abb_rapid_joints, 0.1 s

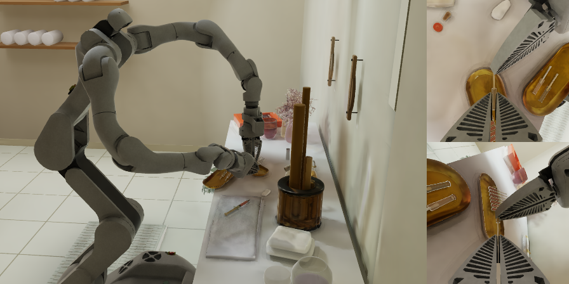R joints -34 -33 -40 -89 -37 20 28, 537 91 41, 41 78 -47, 53 22 82, 2. L joints -50 35 123 -90 -70 53 -25, 521 153 46, 4 -9 -100, -93 -37 0, 7. Camera 552 -1767 836, -10 93 -34, 99 10 0
T_ROB_R: MoveAbsJ [-33.8,-32.5,-40.4,-89.4,-37.1,20.2,28.4], vmax, fine, tool0;
T_ROB_R: g_MoveTo 2.2;
T_ROB_L: MoveAbsJ [-49.9,34.6,123.4,-90.3,-70.5,53.1,-25.3], vmax, fine, tool0;
T_ROB_L: g_MoveTo 7.0;

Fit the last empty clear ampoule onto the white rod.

T_ROB_R: MoveAbsJ [-34.1,-32.3,-40.6,-90.0,-37.4,19.5,28.7], vmax, fine, tool0;
T_ROB_R: g_MoveTo 0.0;
T_ROB_L: g_MoveTo 0.0;
